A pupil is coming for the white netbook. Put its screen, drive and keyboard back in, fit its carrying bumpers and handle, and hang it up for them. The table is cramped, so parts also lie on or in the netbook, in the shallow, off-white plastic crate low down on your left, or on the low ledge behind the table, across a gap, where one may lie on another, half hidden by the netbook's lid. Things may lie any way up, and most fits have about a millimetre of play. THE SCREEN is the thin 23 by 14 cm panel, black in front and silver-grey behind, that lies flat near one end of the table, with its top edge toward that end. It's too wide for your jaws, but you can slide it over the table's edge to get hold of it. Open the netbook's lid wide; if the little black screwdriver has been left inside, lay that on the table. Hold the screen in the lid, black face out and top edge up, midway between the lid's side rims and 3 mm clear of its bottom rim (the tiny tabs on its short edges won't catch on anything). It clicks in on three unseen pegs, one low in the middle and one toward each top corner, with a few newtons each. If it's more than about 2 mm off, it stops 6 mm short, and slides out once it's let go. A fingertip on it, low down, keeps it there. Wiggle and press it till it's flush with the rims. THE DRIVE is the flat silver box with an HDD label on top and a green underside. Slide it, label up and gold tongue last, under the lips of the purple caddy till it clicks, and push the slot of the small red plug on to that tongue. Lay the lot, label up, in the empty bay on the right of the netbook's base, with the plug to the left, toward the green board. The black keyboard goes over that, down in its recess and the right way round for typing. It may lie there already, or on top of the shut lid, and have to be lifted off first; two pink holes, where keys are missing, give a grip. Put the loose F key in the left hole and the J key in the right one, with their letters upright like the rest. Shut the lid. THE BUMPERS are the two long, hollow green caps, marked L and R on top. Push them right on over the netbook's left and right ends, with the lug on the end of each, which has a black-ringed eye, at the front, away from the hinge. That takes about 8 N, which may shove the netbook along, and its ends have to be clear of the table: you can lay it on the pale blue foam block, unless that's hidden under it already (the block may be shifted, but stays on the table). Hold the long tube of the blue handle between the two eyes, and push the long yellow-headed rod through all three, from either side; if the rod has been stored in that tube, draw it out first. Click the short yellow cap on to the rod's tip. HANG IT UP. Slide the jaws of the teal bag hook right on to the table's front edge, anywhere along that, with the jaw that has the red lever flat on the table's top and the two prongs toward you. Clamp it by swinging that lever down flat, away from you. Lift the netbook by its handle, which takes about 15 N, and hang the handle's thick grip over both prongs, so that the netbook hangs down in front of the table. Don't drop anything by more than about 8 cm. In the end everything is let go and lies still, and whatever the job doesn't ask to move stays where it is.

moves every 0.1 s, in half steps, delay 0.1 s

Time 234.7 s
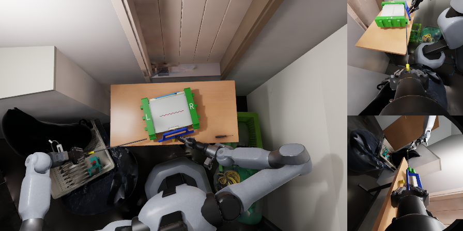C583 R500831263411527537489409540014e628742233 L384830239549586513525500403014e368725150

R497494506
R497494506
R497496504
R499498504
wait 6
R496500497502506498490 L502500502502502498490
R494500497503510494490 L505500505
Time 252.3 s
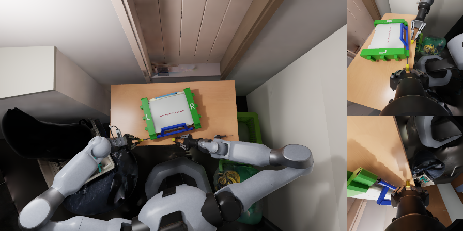C583 R498837259426565516479500402018e630739230 L453830256550586512524500403014e374717183

R524428488483518503490
R538414490471528501490
R537434506465536502490
R536466526463540502490
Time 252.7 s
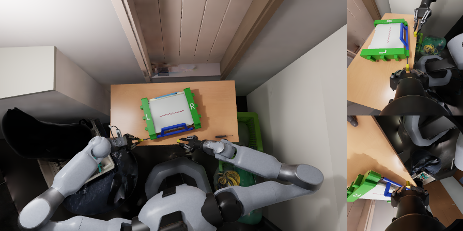C583 R505825257429568515464483408018e637744211 L453830256550586512524500403014e374717183

R545490534460542499490
R548492539460544499490
R547492534460544499490
R546494528460542497490
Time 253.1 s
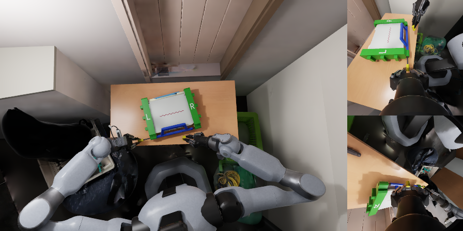C583 R514823262433573514439458433018e639748203 L453830256550586512524500403014e374717183

R545496522460542497490
R544496518462542499490
R542496515460542499490e501490494
R544498516458542499490e502486502
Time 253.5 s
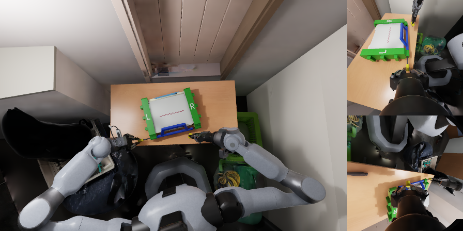C583 R522822264438578511423443471019e639749200 L453830256550586512524500403014e374717183

R544500518460542497490
R543502520460542497490
R541502521458542497490
R543502524458542497490
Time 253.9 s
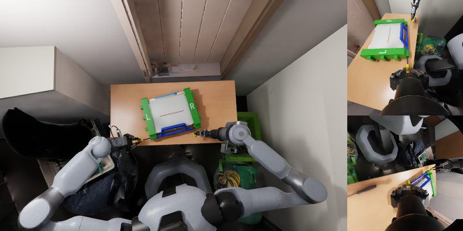C583 R531822266441581504420441514019e639747201 L453830256550586512524500403014e374717183

R543502524458542499490
R543502524458544499490
R542504528458544497490
R541506531458542497490
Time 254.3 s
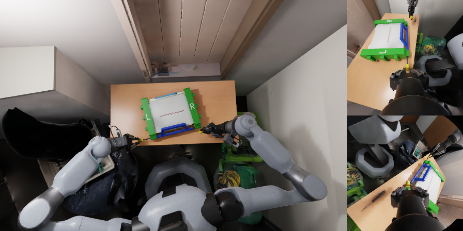C583 R539822269442581496431453555019e639746204 L453830256550586512524500403014e374717183

R541506535458542499490
R542508538458542499490
R543510536456542496490
R541510535456542496490
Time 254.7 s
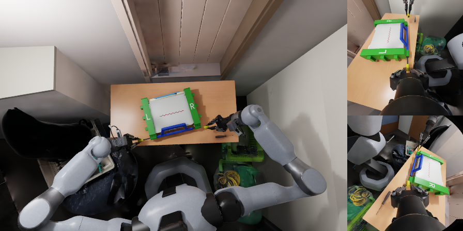C583 R546822275440579489452476584019e638744210 L453830256550586512524500403014e374717183

R507530519466536498490
R475550506474528500490
R467546490482514499490
R477532492490508498490
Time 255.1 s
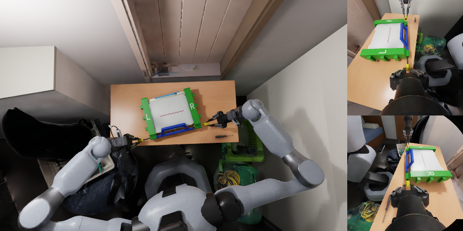C583 R545828278437576485473496596019e636742217 L453830256550586512524500403014e374717183

R489514496494504499490
R497506495
hold
hold
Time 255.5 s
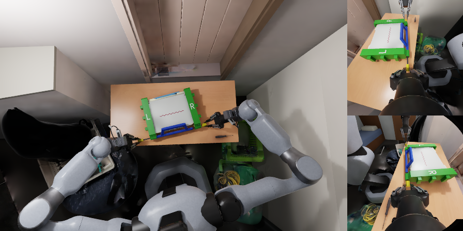C583 R543831278437576485476500597019e635741220 L453830256550586512524500403014e374717183

hold
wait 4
R494502497 L506500501
R489504494 L513500504
R490502496 L517500505
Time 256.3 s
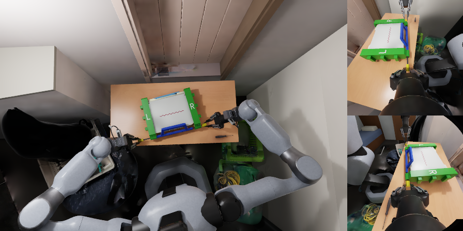C583 R543831278437576484476500597019e634741220 L454831256550586512524500403014e374717183

R494500497 L517500505
L517500505502500502490
L517500505
L517500505
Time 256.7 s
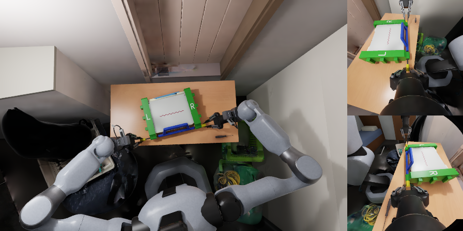C583 R542832277437576484476501597019e634741220 L457831257549586513524501403014e375716186

L517500505
L513500504
R498496500 L510498502
R500498500 L508500501
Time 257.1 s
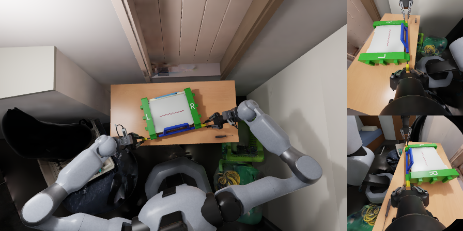C583 R542832277437576484476500597019e634741220 L459831258549586513524501403014e376716188

R500502500 L508500501
R500504500 L508500503
R500506500 L508498503
R500502500 L508498503
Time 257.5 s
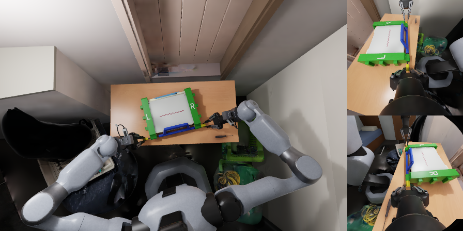C583 R541832277437576484476500597019e634741220 L460831258549586513524501403014e376716189

R502496500 L508498501
R494496499 L508498503
R488498498 L510500504
R484494497 L511498504
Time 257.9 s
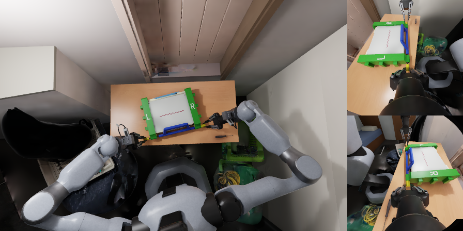C583 R541832277437576484476501597019e634741220 L461831258549586513524501403014e377716189

R484490497499500504490 L511496504
R484486497 L511492504501500496490
R484486497501498506490 L513492504
R488490498 L511494504
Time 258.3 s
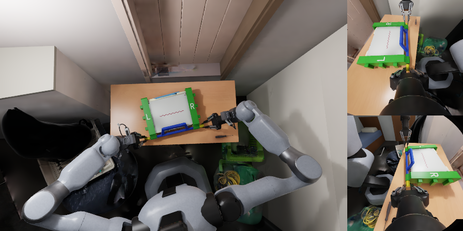C583 R539831276436575484476501597019e634741221 L463830259550586513524501403014e377716190

R490492498 L513492504
R490494496 L517488505503500494490
R490494496 L517488505503500494490
R494496497 L517488505
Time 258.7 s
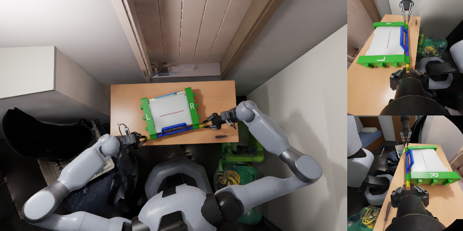C583 R539831277436575484476500597019e634741221 L463831259550586513525500403014e377717190

R496498497500498500490 L517488505
R500500498 L516488503
R500500498 L512492502
R502502498500498498490 L508494501502502498490
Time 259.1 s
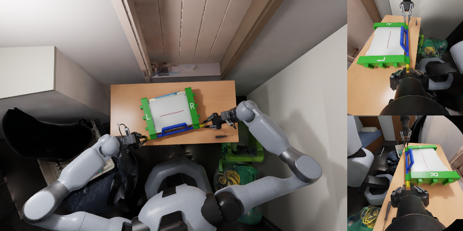C583 R539831277436575484476500597019e634741221 L463830259550585513525500403014e377717190

R504502499 L504496501
R504502499 L502496500500502500490
L498498500
L494500499500500502490
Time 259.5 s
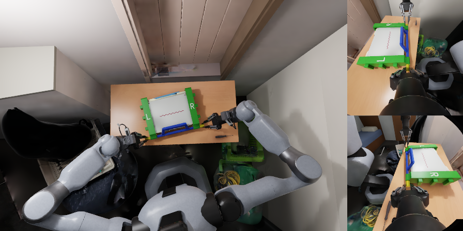C583 R539831277437576484476500597019e634741221 L463830259551585513524501403014e377717190

L492502499
L492502499499500504490
L494502499
L496500501
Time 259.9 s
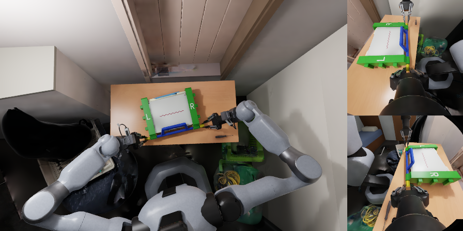C583 R540831277437576484475500597019e634741221 L463830259550586513524501403014e377716190

hold
hold
hold
hold
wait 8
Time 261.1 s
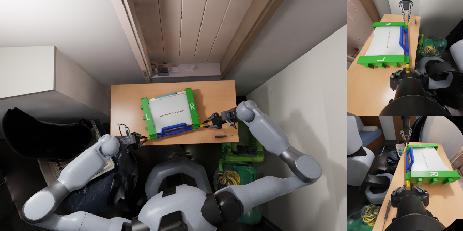C583 R540832277437576484475500597018e634741221 L462830259549586513524501403014e377716190

hold
R492496499 L506498503500500498490
R486492498500500502490 L511496504501500496490
R489492496 L511496504
R487492496499500504490 L513494504
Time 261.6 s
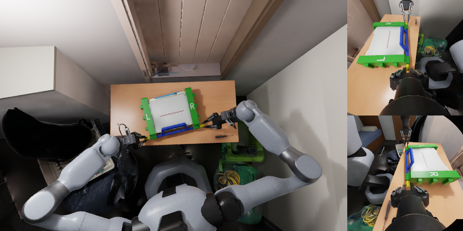C583 R540831277437576484476500597018e634741221 L463830259550586513524500403014e377716190

R487492496 L517492505503500496490
R485492495499500504490 L519490505503502494490
R483490493 L520488503503502494490
R481488493501498506490 L524486504503502492490
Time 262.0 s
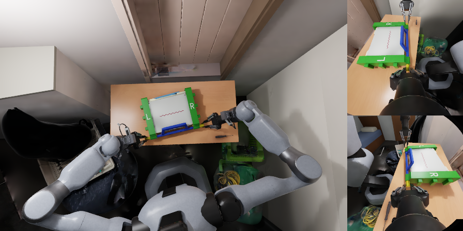C583 R539831277437576484477501597018e634741221 L463831259550586513525500403014e377716190

R477486492501498508490 L528484505503502492490
R477486490499498506490 L528484505503502492490
R477486490499498506490 L528484505503502492490
R477486490499496506490 L526484504503502494490
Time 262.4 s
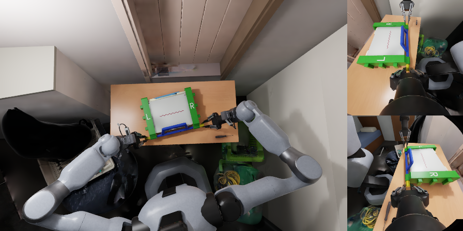C583 R539831277436576485477500597018e634741221 L463831259550586513525500403014e377717190

R479488490499496506490 L522486504503502494490
R483492491 L520488503503504496490
R485494491499496504490 L516490501
R487494492 L514490500
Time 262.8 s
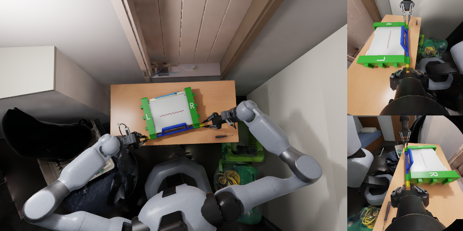C583 R539831277436575485477500597018e634741221 L463831259550586513525500403014e377717190

R489496492500498502490 L512492500502502498490
R493498493500498500490 L508494499
R495500493 L504496499
R495500493 L504496499500502500490
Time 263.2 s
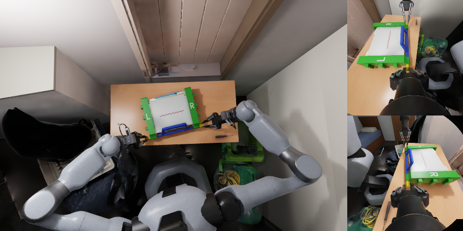C583 R539831277436576485477500597018e634741221 L463831259550586513525501403014e377716190

R495498495 L504496499
R497498495 L504496499
R497500495 L504498499
R497500495 L506498499
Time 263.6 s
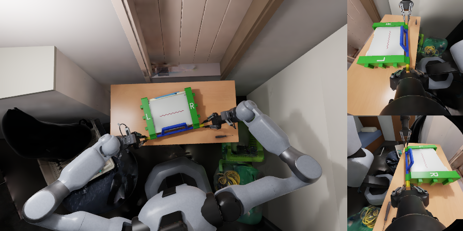C583 R539831277436575484476500597018e634741221 L463830259549586513524501403014e377716191

R497500495 L504498501
R496498497 L504498501
R496498497 L504498501
R496498497 L504498501
R496498497 L504498501
R496500497 L504498501
L504498501
R496498497 L504498501
R496498497 L504498501
R500500498500498498514 L502498500500500498514
R502502498500498498512 L500500498500500500512
R500502500500500498510 L500500498500500500510
R503502505 L496502499
R511492506 L486494500
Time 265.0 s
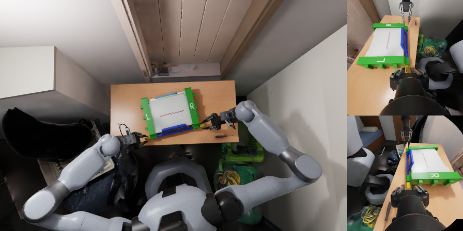C583 R539831276437576484475500597029e634741221 L464830259550586513524501403024e377716190

R521482510502502502500 L478484496
R539470523 L461468503
R551462535 L448456509500498498500
R522470571502504498491 L454470555503498494492
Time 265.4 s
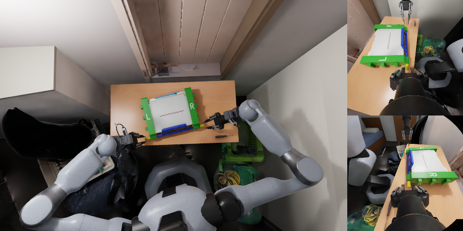C583 R544826278436575483475500597029e634740222 L458824259551585512523500403024e377715188

R490484596500504498491 L464490591504498490492
R472492605500502498485 L472500605504498489488
R475496607502502498490 L472502607504498489492
R477496608502502498488 L472502607502498490491
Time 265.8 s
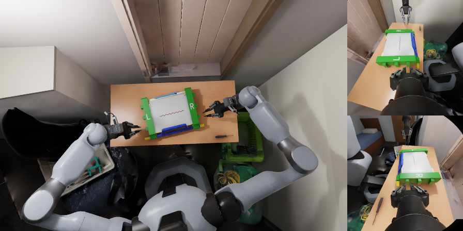C583 R540823294436575483475500597016e628738233 L454821275558580514523501403014e378716192

R477494608501504496493 L471502609502498490495
R476510581501504496490 L489516585503498492492e519544552
R470524556500502498495 L506532558e515544543
R476534524 L522538524
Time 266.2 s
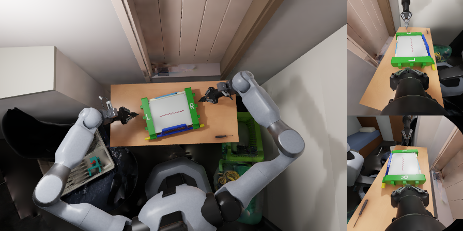C583 R533823311437576484475500597001e617735247 L452822293563576516523502403000e382722203

R480532509 L524532512
R489522502 L515524505
R492514501 L510518502
R492506501 L506510503
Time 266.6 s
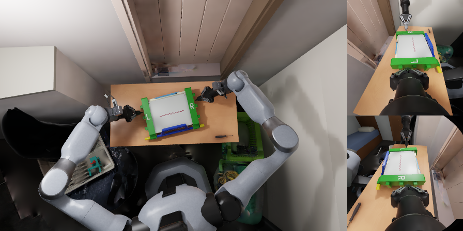C583 R529828313437576484476500597000e614736251 L456827296563576516523502403000e385726208

R490504498 L508506501
R492502501 L508504501
R492502501 L506504501
R492498501 L508502499
